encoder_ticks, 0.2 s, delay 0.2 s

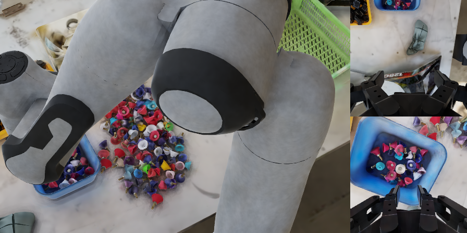R joints 43 0 -6 -151 1 152 60, 342 28 102, 0 0 -100, -93 -37 0, 31. L joints 0 -41 -1 -154 1 113 44, 332 232 307, 2 2 -100, -100 -1 -2, 85. Camera -228 57 1093, 46 -27 -85, -50 -87 0
2535,2052,1978,328,2054,3773,2726,31,2051,1576,2037,298,2055,3339,2552,85

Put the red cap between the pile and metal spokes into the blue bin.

2531,1985,1979,336,2038,3691,2741,83,2051,1576,2037,298,2055,3339,2552,85
